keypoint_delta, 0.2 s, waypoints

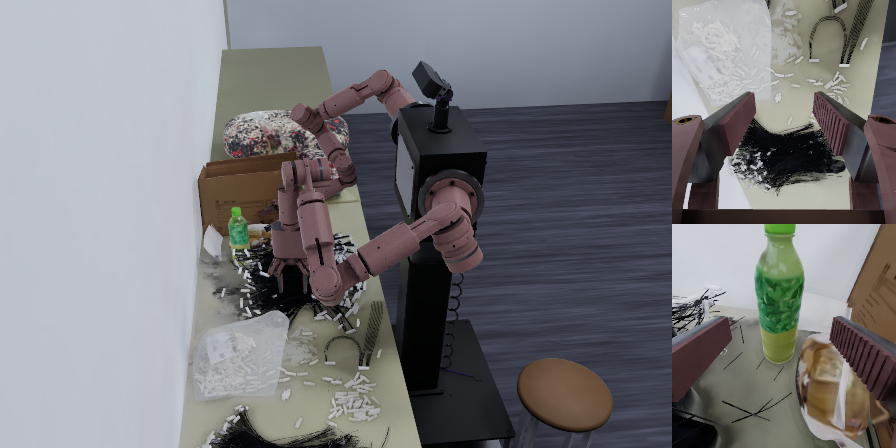R -248 1204 1769, -89 34 -29, -31 -1 95, 80. L -108 1039 1234, 0 100 0, 100 0 -4, 53. Camera 1343, 0 56 83, 100 0 0

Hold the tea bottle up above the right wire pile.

R480510490498499504502501496 L500500500496500500505500500
